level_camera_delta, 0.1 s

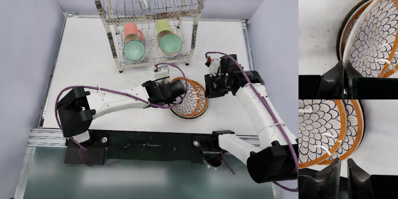R 269 705 245, -14 95 29, 97 8 21, 13. L 89 731 243, 24 83 51, 94 -32 8, 4. Camera 827, 0 95 30, 100 0 0

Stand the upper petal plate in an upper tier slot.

R473472472513491496510 L485436512501508501496
